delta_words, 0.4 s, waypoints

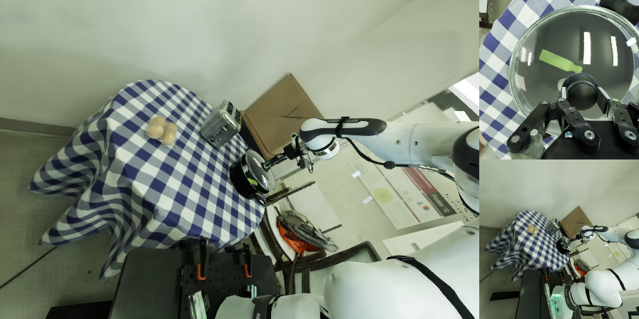R 512 277 602, 0 100 -1, -76 0 -65, 47. Camera 461, 48 45 76, 68 -73 0

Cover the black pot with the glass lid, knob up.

R down 7 near 2 tipaway 0 close 40
